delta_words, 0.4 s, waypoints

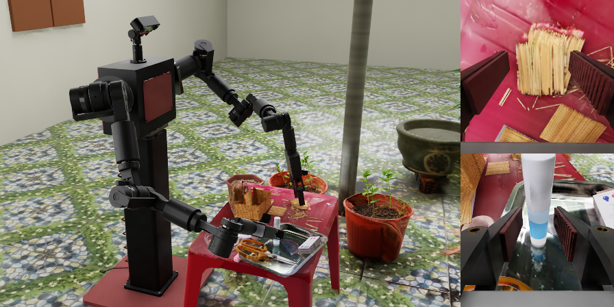R 163 837 1478, 45 50 74, 86 0 -52, 37. L 290 863 1805, 20 98 3, 12 0 -99, 67. Camera 886, 0 34 94, 100 0 0

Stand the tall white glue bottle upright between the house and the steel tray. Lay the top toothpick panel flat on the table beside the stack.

R right 0 close 29 L right 2 up 4 near 1 tipaway 0 close 22
